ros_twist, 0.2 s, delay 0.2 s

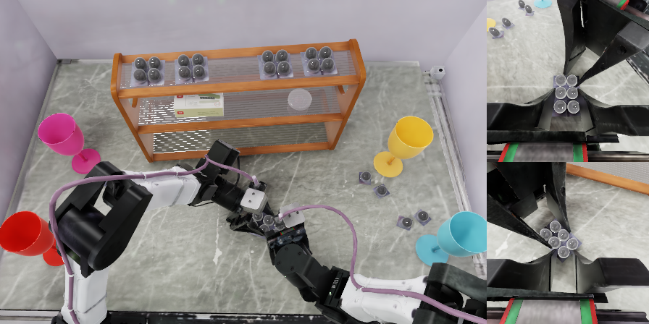R 220 -78 25, 81 34 -48, 39 -92 2, 36. L 247 -50 27, -37 -86 -35, -92 39 2, 50. Camera -4 -7 852, 44 1 -90, 2 -100 -1

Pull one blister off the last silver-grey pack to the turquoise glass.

right_twist: {linear: {x: 0.000, y: 0.000, z: 0.000}, angular: {x: 0.00, y: 0.00, z: 0.00}}
right_gripper: {position: 0.035}
left_twist: {linear: {x: 0.000, y: 0.000, z: 0.000}, angular: {x: 0.00, y: 0.00, z: 0.00}}
left_gripper: {position: 0.045}
